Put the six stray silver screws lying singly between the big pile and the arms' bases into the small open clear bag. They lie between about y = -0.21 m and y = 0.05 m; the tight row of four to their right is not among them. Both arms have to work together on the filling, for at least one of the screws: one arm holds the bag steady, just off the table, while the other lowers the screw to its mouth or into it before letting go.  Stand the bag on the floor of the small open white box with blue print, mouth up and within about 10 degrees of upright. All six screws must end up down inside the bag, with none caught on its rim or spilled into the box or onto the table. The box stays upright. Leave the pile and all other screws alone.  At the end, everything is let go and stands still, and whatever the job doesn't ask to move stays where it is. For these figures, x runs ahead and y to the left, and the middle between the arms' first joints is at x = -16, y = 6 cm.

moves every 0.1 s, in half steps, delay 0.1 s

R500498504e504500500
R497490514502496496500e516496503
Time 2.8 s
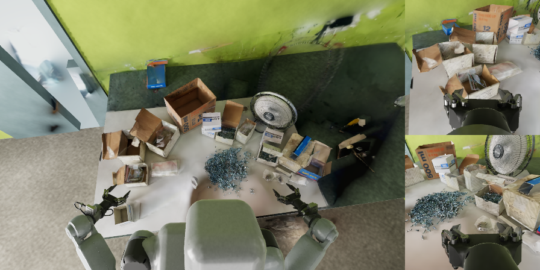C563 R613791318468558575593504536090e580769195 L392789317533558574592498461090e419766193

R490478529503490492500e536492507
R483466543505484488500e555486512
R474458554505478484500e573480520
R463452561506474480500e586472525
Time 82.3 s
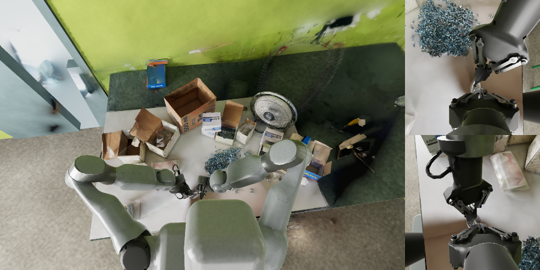C563 R492802313462592504510500599002e580662317 L491807309548588495529479406001e391681305

R494510502
R496510504
R498510504
R498510500502498502499
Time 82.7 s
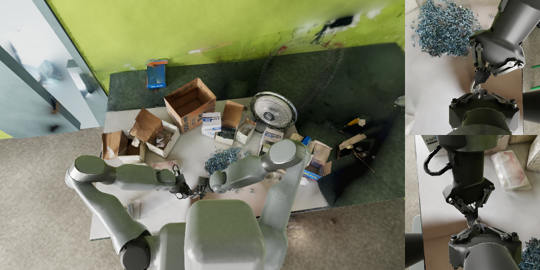C563 R491804313461592504510501599002e582665318 L491807309548588495529479406001e391681305

R498510502e508516505
R500506500
hold
R498496504
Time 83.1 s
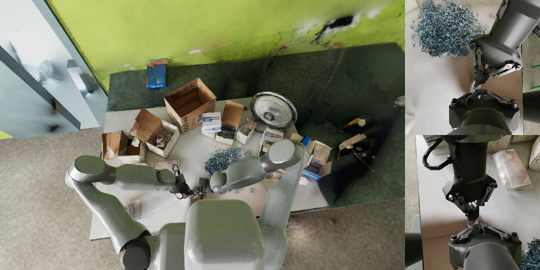C563 R491806313460592504509500600002e582667319 L491807309548588495529479406001e391681305

R500498504
R498498504
hold
R500498502500500500514
R500498500500500500513
R504476502500500500510
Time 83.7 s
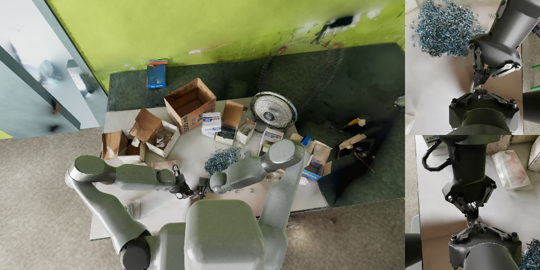C563 R491806313460592504509500600007e583667318 L491807309548588495529479406001e391681305

R508452503
R521438512
R535438517
R548438524
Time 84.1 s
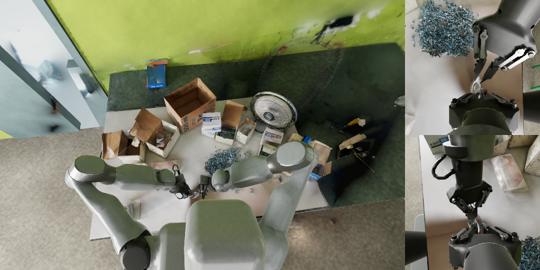C563 R494797314460592503509501600013e587661313 L491807309548588495529479406001e391681305

R554436524
R535458519
R513484511
hold
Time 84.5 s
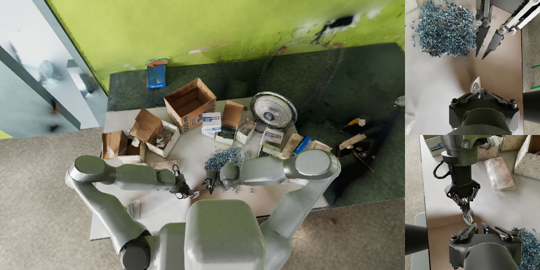C563 R501788318460591504509500600013e597654304 L491807309548588495529479406001e391681305

R502502496
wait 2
L492476499
L484450499
L490462501
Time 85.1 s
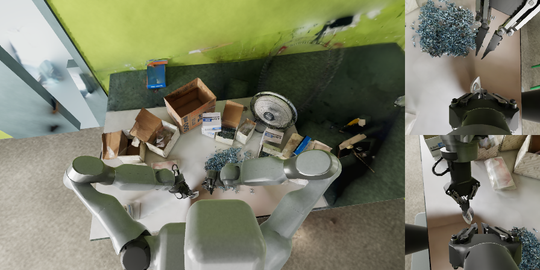C563 R502788317460592504510500600013e597653303 L490804309548588495529479406001e390680304

L498488500e500482494
Le506490502
hold
hold
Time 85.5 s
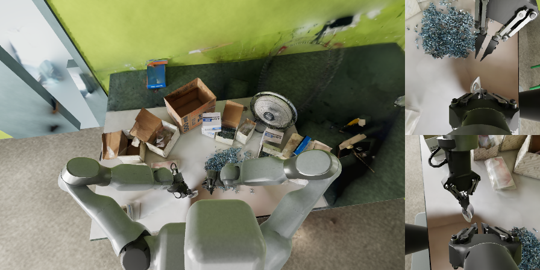C563 R502788317460592504509500600013e597653303 L490801309548588495529479406001e389676302

hold
L496500500e498498498
L486502501500498502500e498490496
L472504502500498504500e501482492
L458506501499496508500e501472490
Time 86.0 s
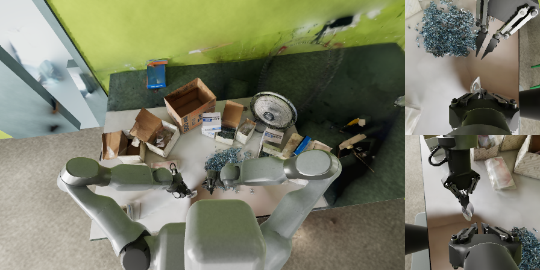C563 R502788317460592504509500600013e597653303 L488801309547588495529479407001e389675301

L442506502499496512500e503462486
L430506503499494514500e505454482
L417504506499490516500e506448476
L406502503499488516500e506442470
